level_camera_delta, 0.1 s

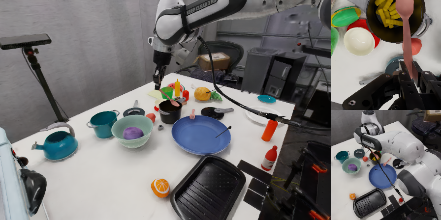R -40 311 694, -17 98 4, -26 0 -97, 13. Camera 496, -1 53 85, 100 2 0

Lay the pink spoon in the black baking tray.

R502495498500501499487
